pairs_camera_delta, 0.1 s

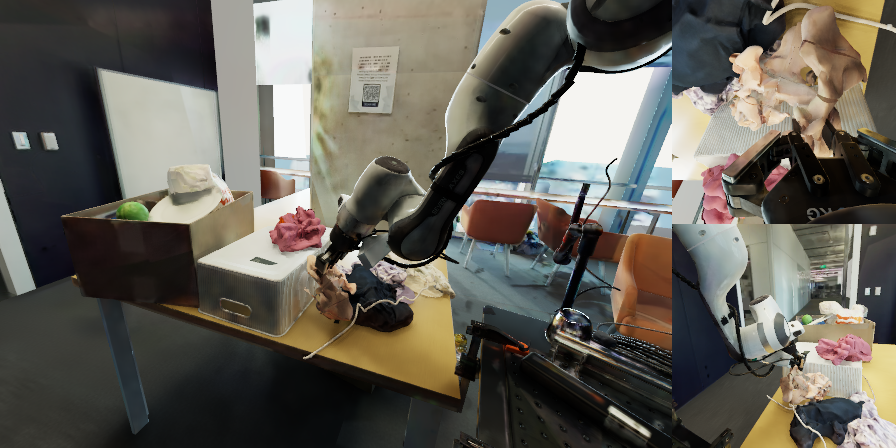R -32 123 718, -42 70 58, -56 30 -77, 33. Camera 503, 5 -95 -31

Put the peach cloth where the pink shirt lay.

position x=-12 y=+23 z=+14 rotation rx=+0.7 ry=-0.5 rz=+0.4 grip=-33
